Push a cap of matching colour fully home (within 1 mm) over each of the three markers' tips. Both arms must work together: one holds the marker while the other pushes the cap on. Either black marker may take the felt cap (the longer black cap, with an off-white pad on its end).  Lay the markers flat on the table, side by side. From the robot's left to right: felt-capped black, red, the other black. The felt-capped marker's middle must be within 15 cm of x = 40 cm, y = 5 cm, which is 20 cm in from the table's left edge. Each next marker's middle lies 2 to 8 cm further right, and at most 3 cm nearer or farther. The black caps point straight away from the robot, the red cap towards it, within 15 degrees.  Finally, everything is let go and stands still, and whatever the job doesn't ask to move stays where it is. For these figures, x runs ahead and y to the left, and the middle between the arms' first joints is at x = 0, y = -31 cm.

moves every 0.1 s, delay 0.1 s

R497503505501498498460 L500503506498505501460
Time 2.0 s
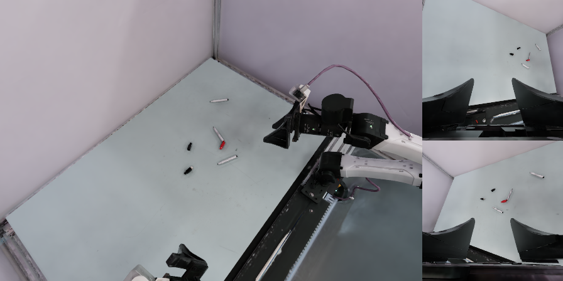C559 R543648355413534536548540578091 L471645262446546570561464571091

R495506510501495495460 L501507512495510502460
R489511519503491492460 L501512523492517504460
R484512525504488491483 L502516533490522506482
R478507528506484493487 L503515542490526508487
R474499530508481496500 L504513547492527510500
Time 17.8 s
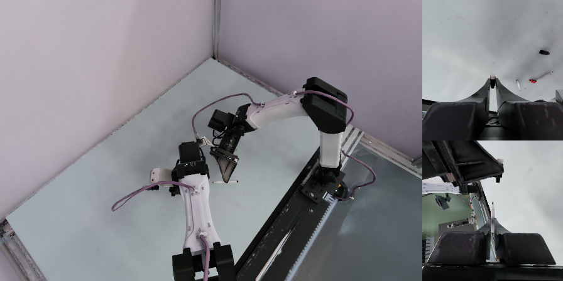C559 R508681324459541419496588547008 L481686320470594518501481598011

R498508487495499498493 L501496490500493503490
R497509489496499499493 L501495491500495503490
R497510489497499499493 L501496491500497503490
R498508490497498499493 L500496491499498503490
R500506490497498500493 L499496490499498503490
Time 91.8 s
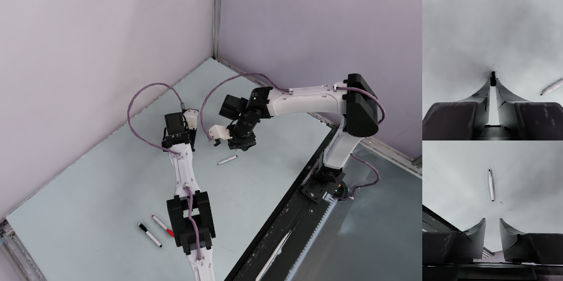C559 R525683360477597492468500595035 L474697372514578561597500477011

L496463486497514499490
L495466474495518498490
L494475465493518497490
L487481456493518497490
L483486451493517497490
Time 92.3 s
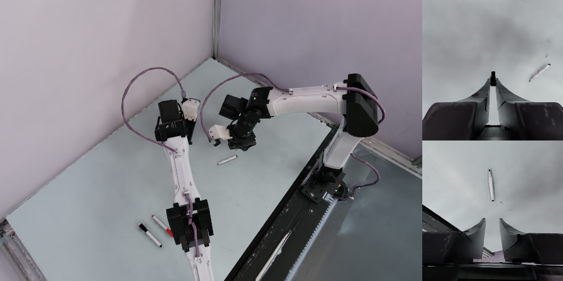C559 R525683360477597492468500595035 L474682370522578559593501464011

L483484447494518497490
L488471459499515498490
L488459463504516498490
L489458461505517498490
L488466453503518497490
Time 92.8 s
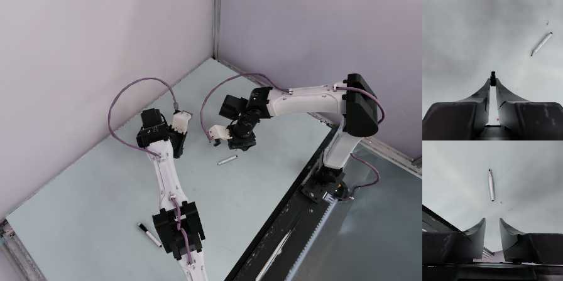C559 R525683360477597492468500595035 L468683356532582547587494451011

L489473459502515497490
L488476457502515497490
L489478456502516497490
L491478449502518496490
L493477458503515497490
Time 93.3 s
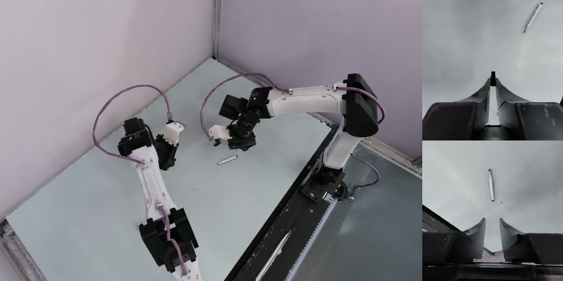C559 R525683360477597492468500595035 L462681342540582540579491439011

R488506494500497500500 L491477456503514496490
R479511490500496500500 L493478458503513497490
R472513488500495500500 L495480457503513496490
R471506489501495503500 L497480463503511496490
R470501492502496506500 L499479472504508496490
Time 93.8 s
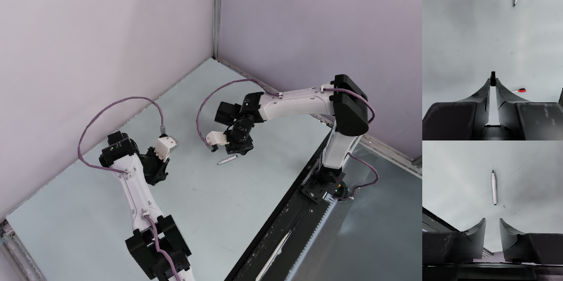C559 R524689357483598489465504594035 L456680329546582533570489429011

R473500495502497507500 L502480478504505497490
R475502496502497506500 L505481481503504496490
R477503496501497505500 L504481483504503497490
R478500496501497505500 L502480486504502497490
R478498496502497506500 L501480485504501497490
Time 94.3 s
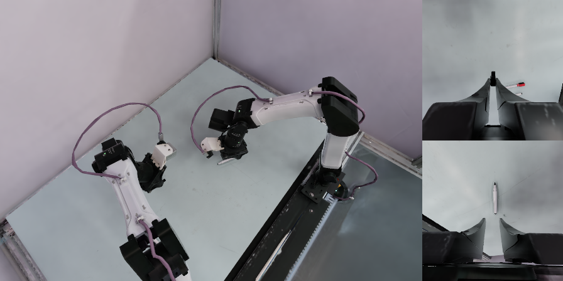C559 R520694356483598489462504593035 L455680324548582530566488426011

R478498496502497506500 L501480487504501497490
R479498495501497506500 L502481486504501497490
R480499496501497505500 L502481487504501497490
R482496497501497505500 L503481488504501497490
R483494497501498505500 L503481491504501497490
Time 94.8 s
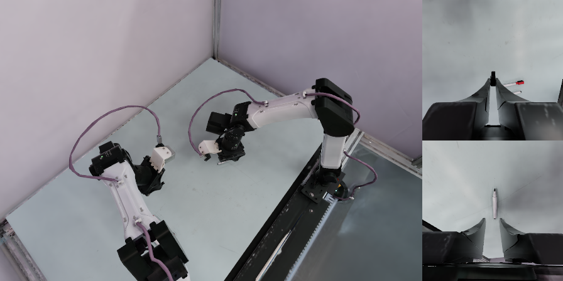C559 R518696355483598489461503592035 L454680322549582530566488426011

R484491497501498506500 L504481491504500497490
R484491498501498505500 L504481492504500497490
R485491498501498505500 L504481492504500497490
R485491497501498505500 L503482494504500498490
R488492497501498504500 L503488495502501498490
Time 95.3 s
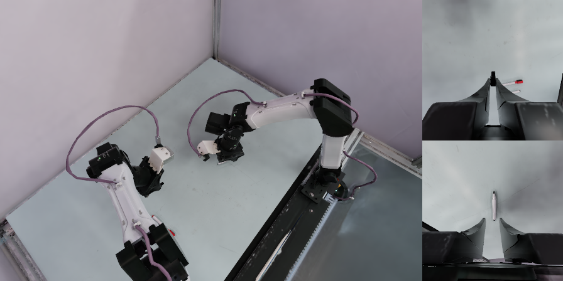C559 R515696355481598490460502592035 L454676321549581533566491426011

R493495498500499503500 L504497496
R497497500 L503503498
L501505500
L500505501
L499505501
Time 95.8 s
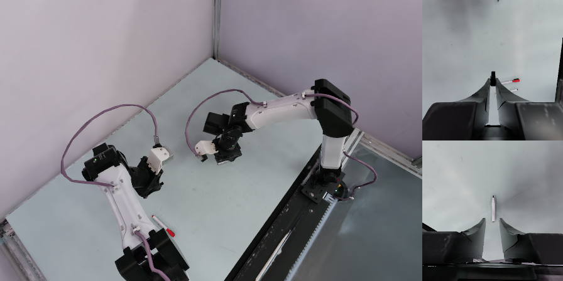C559 R514695354479597490459501591035 L455673319551580533565490425011

L499505502
L499505502
L499505502
L499505502
L499504502
L499501502
L499499502
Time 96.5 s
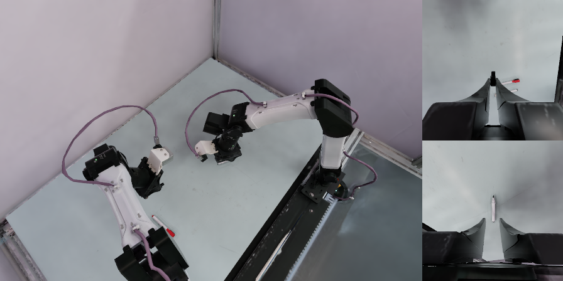C559 R514695354479597490459501591035 L455675319551579532565488425011

L499498501
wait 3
R499504500
R499508500
R499514500
R502520500
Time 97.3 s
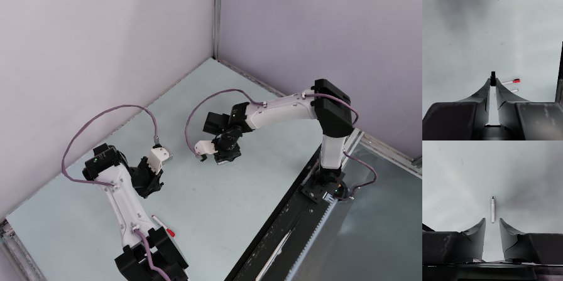C559 R513695354477597490459500591035 L455675319551580533565489425011

R505524499
R508528499500500496500
R508527498500500496500
R508526498500500495500
R509523499499500495500
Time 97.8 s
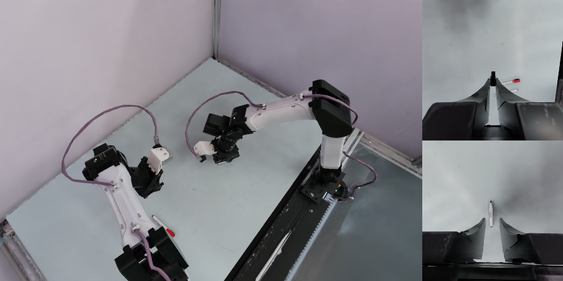C559 R511698354474596490459498591035 L455675319551580533565489425011

R509520499499500495500
R510518499499500495500
R511518498499500494500
R511518498499500494500
R511518497499500494500
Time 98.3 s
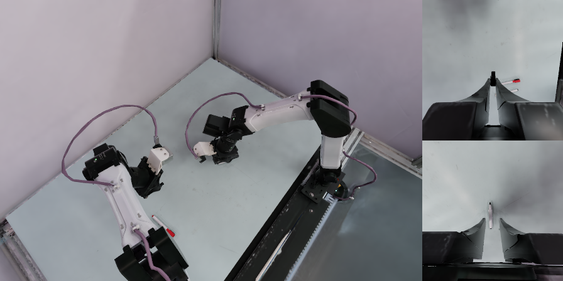C559 R511699355473596490459498591035 L455675319551580533565489425011

R511516498499500494500
R507510499500500496500
R503503500
R502502500
R502502501500500499465
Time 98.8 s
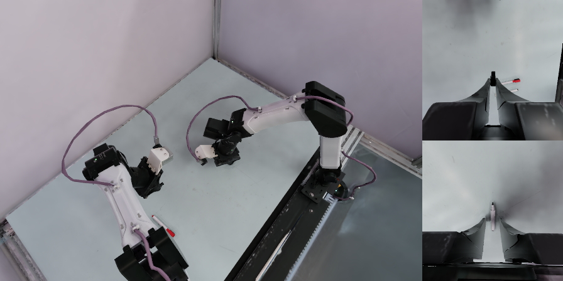C559 R513702354478597489459500591035 L455675319551580532565489425011

R502502501500500499465
R503502500500500499476
R503501498500500498493
R504501499500500498493
R504501500500500498493
R504500500
R504500500
R503496499
R503493500
R502486500
R502479500
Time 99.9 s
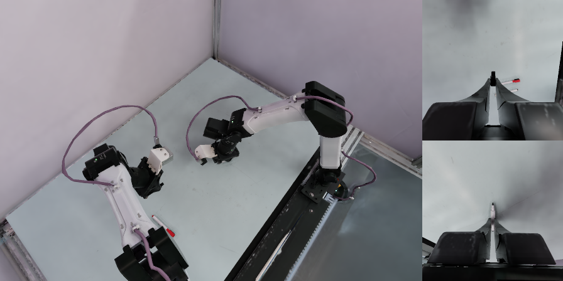C559 R513702354477597490458500591008 L455675319551580532565489425011

R499473501505500503493
R493468503510499509493
R486458503518498515493
R483449500523496519493
R476445497526496522493
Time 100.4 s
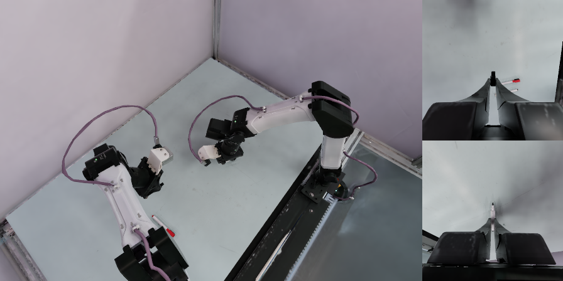C559 R517698354480598495457495590008 L455675319551580532565489425011

R470444496528497523493
R465447495528498523493
R463450493528499523493
R460454491528500524493
R457454489528501526493
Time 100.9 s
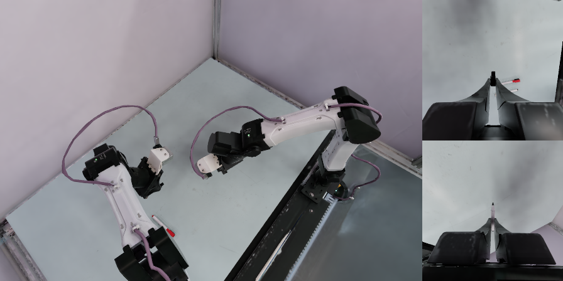C559 R509686347462590522450460577008 L455675319551580532565489425011

R453456487528501527493
R452460486527501528493
R450468485527501527493
R451473485527501526493
R461475490521502522493
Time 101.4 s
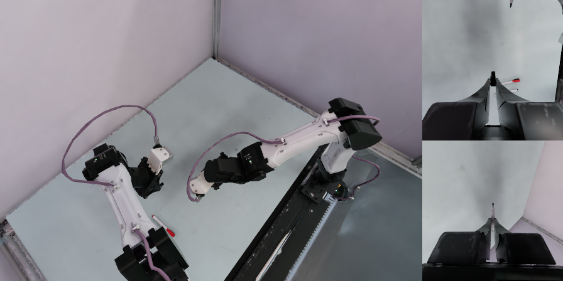C559 R497680340445573541455433559008 L455675319551580532565489425011

R464474491517502521493 L509501503500504500490
R468473492514502521493 L516500506500508500490
R469475491512502520493 L520501507500511500490
R475476491509502517493 L517500507500510500490
R479476493506502515493 L515501507500507500490
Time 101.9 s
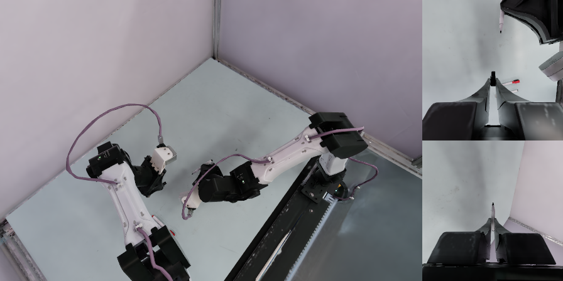C559 R488682337436557551461418543008 L458674320552580530561490422011

R482474495503503514493 L511503505499504499490
R483475495501503513493 L510506505
R484476493501503512493 L511506505
R483476492500503512493 L512506506
R482475492500503512493 L512506506
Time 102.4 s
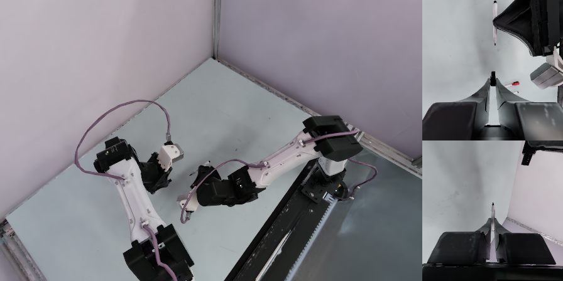C559 R487683336435554553463416540008 L462673322553580529558491419011

R483475492500503512493 L511506506
R485476493500503512493 L509506504
R487476494500503512493 L505505503
R488476494500503512493 L503504502
R488475494500502512493 L503503502
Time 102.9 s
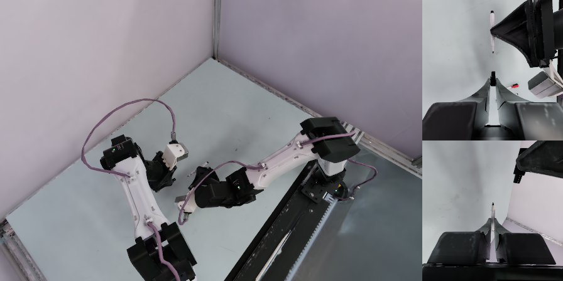C559 R485683336435554553463416540008 L465674323554580527557490418011

R488475494500502512493 L503503502
R488477494499502511493 L502503502
R491482497499502508493 L502503501
R495488500499502505493 L502503501
R499495501 L502503501
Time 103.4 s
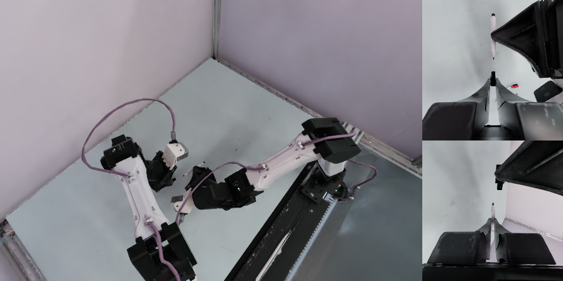C559 R482677334431547554471413540008 L465674323554580527557489419011

L501503501
L501503501
L500503500
L500503500
L500503500
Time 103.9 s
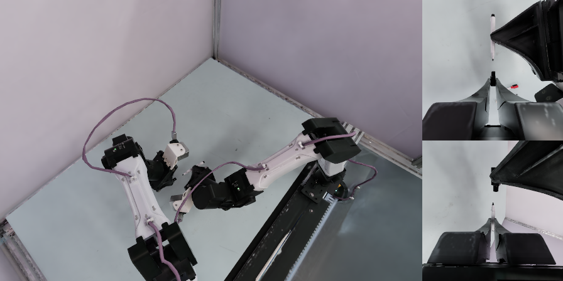C559 R482677334431547555473413540008 L465674324554580527557489419011

L500503500
L500502500
L500502500
L500502500
L500502500
L500502500
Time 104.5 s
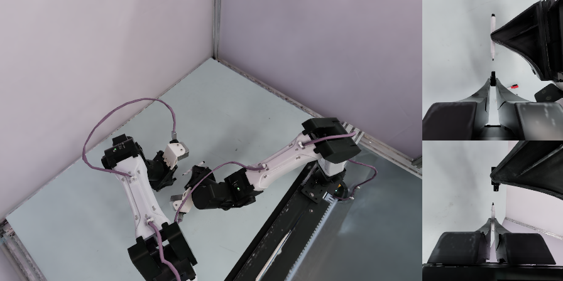C559 R482677334431547555473413540008 L465674324554580527557489419011

hold
hold
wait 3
L503502503502500499490
L506503505502500498490
L508504505503500497490
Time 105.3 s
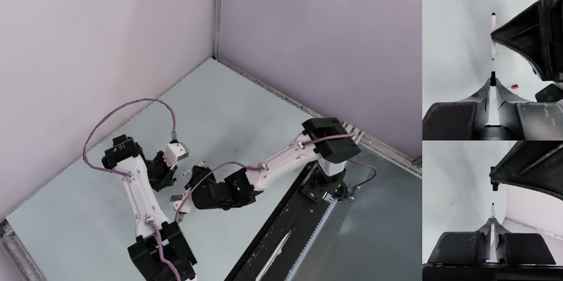C559 R482677334431547555473413540008 L465675324554579527557489419011

L509501506502500498490
L511499506
L511496507
L511496507
L508496504
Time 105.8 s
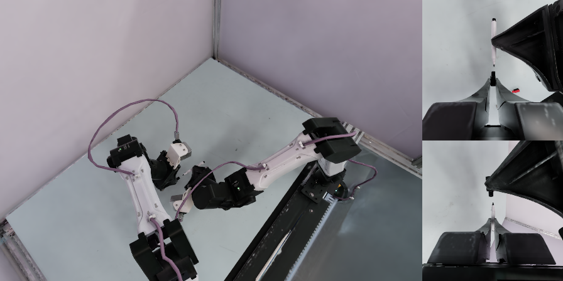C559 R482677334431547555473413541008 L468677326556578528557489418011

L505496502
L503496501
L503496500
L503496500
L503496500
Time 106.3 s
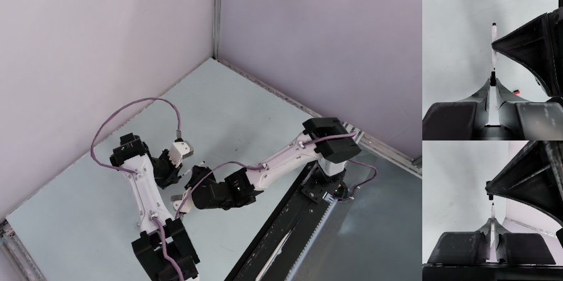C559 R482677334431547555473413541008 L469677327556578528557489418011

L503496500
L502495500
L501495500
L500494500
L500495500
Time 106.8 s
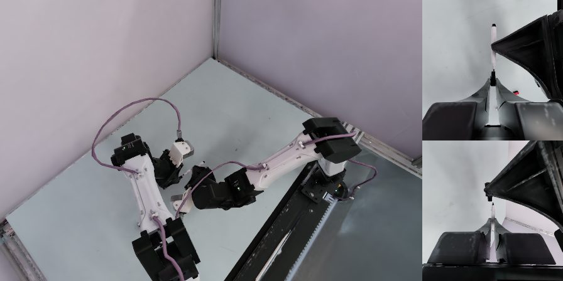C559 R482677334431547555473413541008 L470677327556578528557488419011

L500495500
L500495500
L500494500
L500493500
L500495500
L500497500
L499497501
L499497501
L499497501
L499497501
L500497501
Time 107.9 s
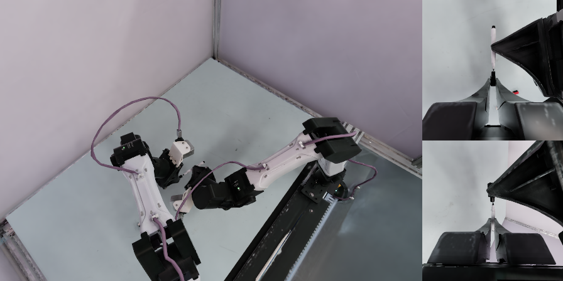C559 R482677334431547555473413541008 L470676327556578529557489419011

L500498501
hold
hold
hold
hold
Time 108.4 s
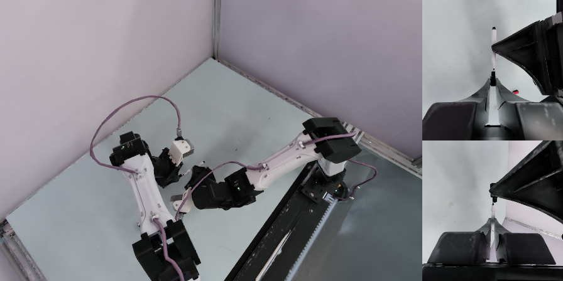C559 R482677334431547555473413541008 L470675327556578529557489419011

hold
L500502499
L500502499
L500502499
L500502499
L500502499
L500502499
L500502499
L500502499
L501502499
L500501499
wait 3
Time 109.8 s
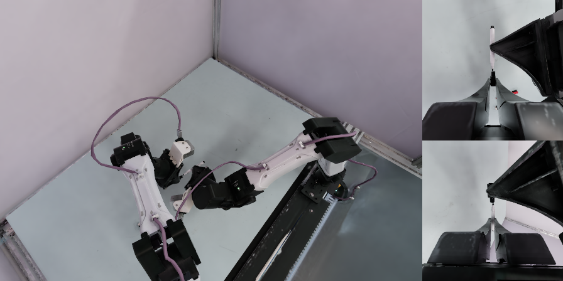C559 R482677334431547555473413541008 L470676326556578528557488419011

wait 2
L500499502
L501499503
L502499503
L503499504
L503499504
L503499504
L502499503
L501499503
L501499502
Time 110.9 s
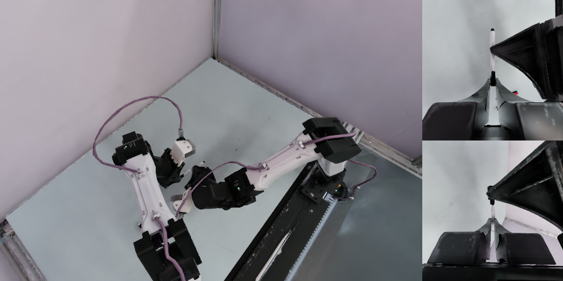C559 R482677334431547555473413541008 L471676327556578528557488419011

L501499502
L500499502
L500499502
hold
hold
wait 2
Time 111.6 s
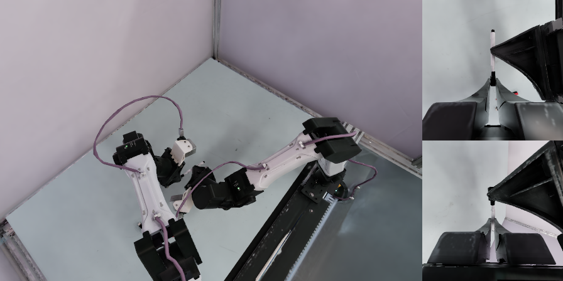C559 R482677334431547555473413541008 L471675327556578529557489419011

hold
hold
L502500502
L504500504
L505501504
R501502499 L506502504
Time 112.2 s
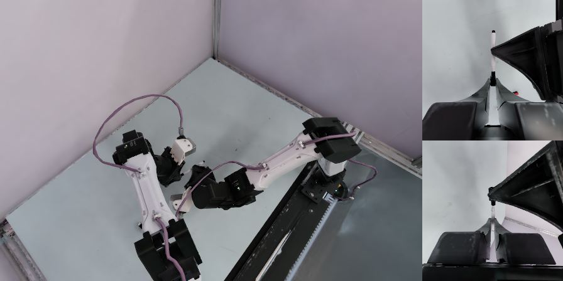C559 R482676334431546556474412540008 L471675328555578529557489419011

R498502495499498500493 L511502506500501499490
R496501492498497501493 L515501508501502498490
R496500491498496501493 L516501508501502497490
R495499490497496502493 L515500508501502497490
R495499490497496502493 L514500508501502497490
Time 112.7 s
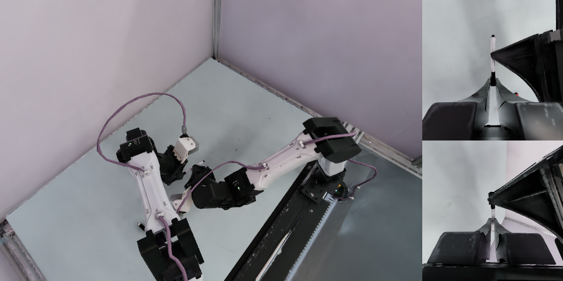C559 R482676334431546556474412540008 L473674329555578529557490419011

R495499491497497502493 L514501507501502497490
R494499489497496502493 L515501507502502496490
R492499486496495503493 L517502507502502495490
R493499486496495503493 L516502507502502495490
R493499486496495503493 L516502507502503495490
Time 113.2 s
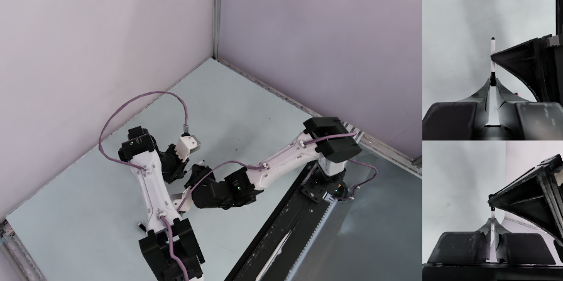C559 R482675334431546556475412540008 L474674330555579529557490418011

R493499486496495503493 L516502507502503495490
R493499486496495503493 L516502507502503495490
R494500488497496502493 L513502505502502496490
R496502491497496501493 L511503504501502496490
R498503494498497500493 L508504503501501497490
R499504496499498500493 L505504502500501497490
R501505498499499499493 L502505500500500498490
R501505498 L502505500
R501505498 L502505500
R501505498 L502505500
R501505498 L502505500
R501505498 L503505500
R501504498 L503505500
R501504499 L502504501
L502502502
L502500502
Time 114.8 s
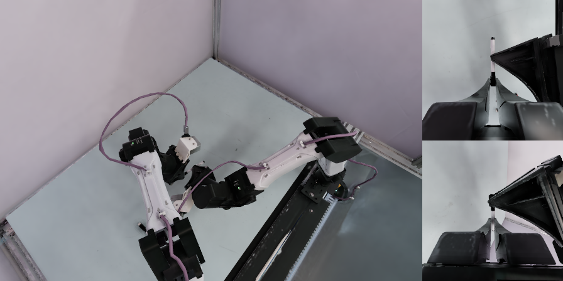C559 R482676334431547554473413541008 L474675329555579528557489419011

L501500502
L501500502
L501499502
L501499502
L501499502
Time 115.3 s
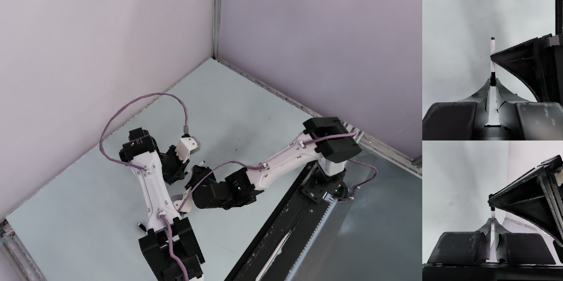C559 R482677334431547555473413541008 L474675329555578528557489419011

L501499502
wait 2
L500499501500500500526
L500499501500500500526
L500498501500500500524
R504500504503502498493 L494500495497500503500
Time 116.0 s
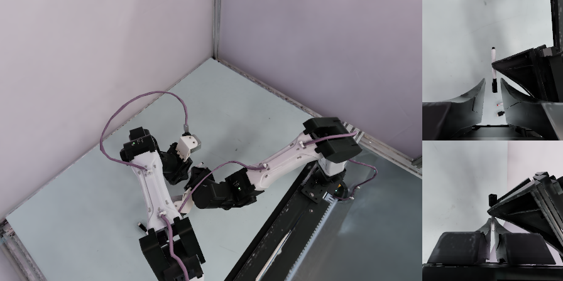C559 R481676332428547552474413543008 L476674332559575531556490418036

R505501507504503497493 L490495494496499504500
R505501507504503497493 L491490493495499504500
R505501507503503497493 L491485492494499503500
R505501506503502497493 L492484490492499503500
R504501506503502497493 L490486487491496502492
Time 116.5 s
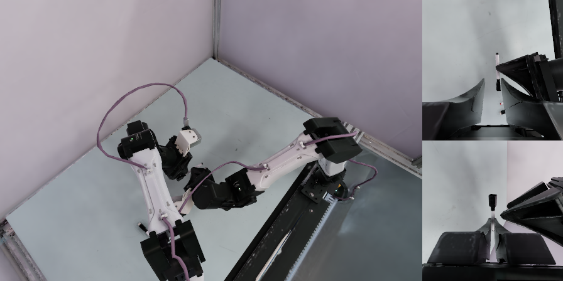C559 R481676332429547552474413542008 L475666335557574535556496417037

R503500505502502498493 L488487483490493501492
R504500505 L476492474489489501494
R505500506 L464495470489487501500
R505499505 L462501471490488501500
R506499506497502500493 L454502468491487502500
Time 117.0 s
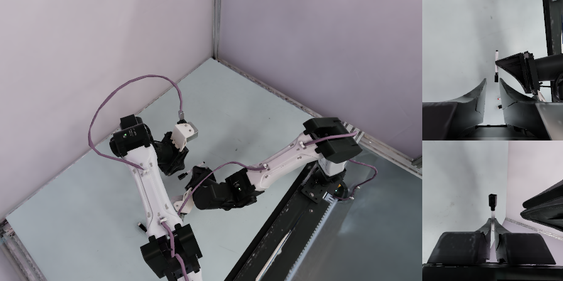C559 R482677333430547554473413541008 L472660333556574537560494420029

R508497506494504500493 L453505467492488502500
R508496506491506501493 L455507466493488502500
R507493502488509502493 L453510464493488502500
R504490499484511503493 L453510462493488502500
R501488495483511504493 L454504466496490504500
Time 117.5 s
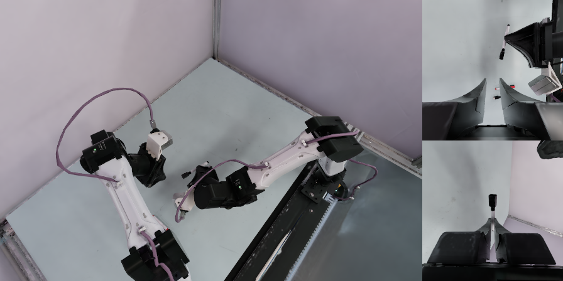C559 R485677334435551556474415546008 L457663325553574541571487431029

R498494491482512503493 L453502467497490505500
R497502488481512501493 L453503466497491506500
R496508486481511500493 L455504466497491505500
R494518484480512498493 L454506465497491505500
R496526482480513496493 L454507464496490504500
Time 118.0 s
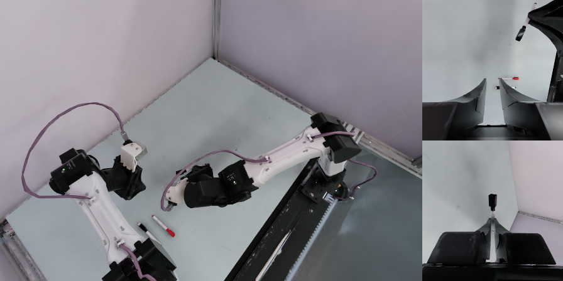C559 R482670331438556555489424564008 L442665317547574548580488441029

R496526484482511495493 L462507468495491504500
R496525483481512496493 L466508471495492503500
R496524482479514496493 L469508475495492503500
R492524479476516497493 L477508479494494503500
R491526479474517497493 L482508483494496503500
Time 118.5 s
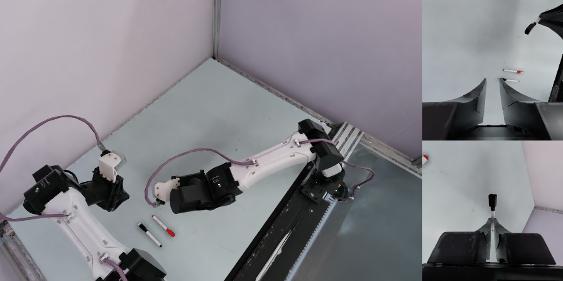C559 R478674324446567551500439579008 L431664310541574553586490449029

R494529480474518496493 L487508486494497502500
R496530480474518495493 L489508487494498502500
R496530479474518495493 L490510487494498502500
R496530478474518495493 L490511486493498501500
R496530479473518495493 L491511486493498501500
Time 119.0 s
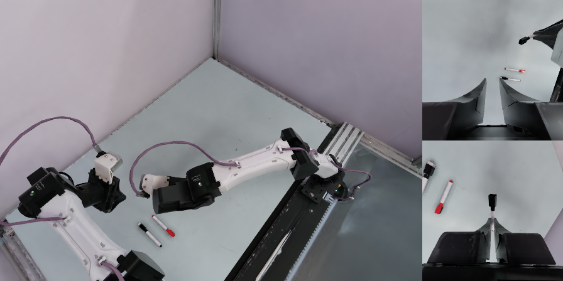C559 R472678317454579541518463591008 L429664310539574554586491450029

R496530479473518495493 L492509488494498501500
R497531480473518495493 L496505490495499501500
R497532479473518495493 L500501494
R497533479473518496493 L502499498
R496533479473518496493 L502499500
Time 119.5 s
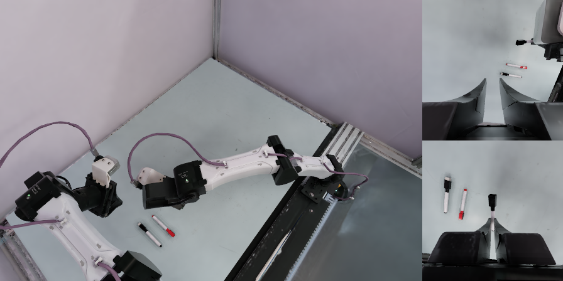C559 R467684311460588527538489592008 L426667306537578551587489453029

R497533480473517496493 L502498501
R495530482475516497493 L501498502
R496526485479513498493 L501498502
R496527487482511499493 L501498502
R498527488485508498493 L501498502
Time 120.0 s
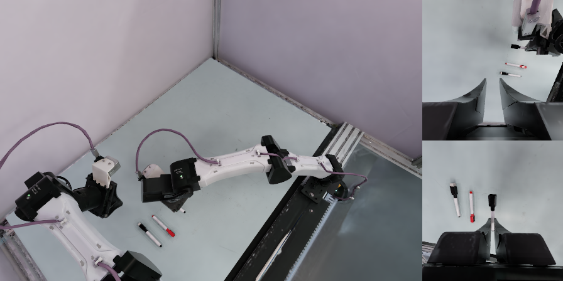C559 R466691307466593512556510582008 L426667306537578550587488453029

R496520489486507500493 L501498502
R493510490487506502493 L501498502
R494507493489504502493 L501498502
R495506494491502501493 L500498501
R496505495493501502493 L500498501
